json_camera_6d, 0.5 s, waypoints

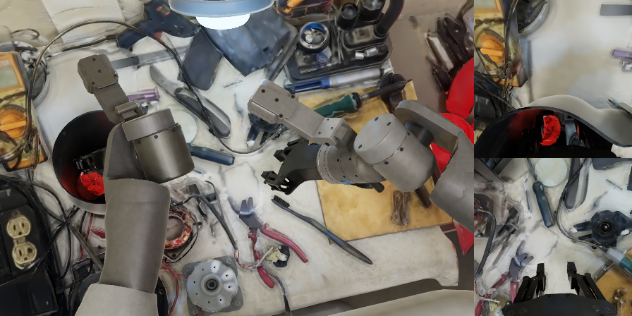R 57 12 935, -48 7 88, 51 -79 33, 31. L -206 -2 950, -45 3 89, 84 -34 43, 42. Camera 965, 0 -31 -95
{"right": {"position": [0.057, 0.012, 0.935], "rotation": [-0.718, -0.605, -0.344, 0.508, -0.794, 0.334], "gripper": 0.031}, "left": {"position": [-0.206, -0.002, 0.950], "rotation": [-0.314, -0.941, -0.128, 0.838, -0.338, 0.429], "gripper": 0.042}}

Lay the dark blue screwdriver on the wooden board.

{"right": {"position": [-0.054, -0.027, 0.948], "rotation": [-0.919, -0.327, -0.219, 0.255, -0.918, 0.303], "gripper": 0.032}, "left": {"position": [-0.203, -0.024, 0.859], "rotation": [-0.288, -0.885, -0.367, 0.829, -0.422, 0.366], "gripper": 0.042}}
